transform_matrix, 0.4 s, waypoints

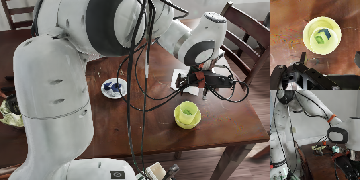R 188 -543 179, 0 0 -100, 56 83 0, 88. Camera -212 -9 876, 57 -37 -73, -54 -84 1
matrix: -0.828 0.560 0.003 0.188 0.560 0.828 0.003 -0.543 -0.001 0.004 -1.000 0.179; gripper: 0.088

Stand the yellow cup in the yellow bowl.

matrix: -0.828 0.560 -0.002 0.187 0.560 0.828 0.002 -0.545 0.003 0.001 -1.000 0.178; gripper: 0.089
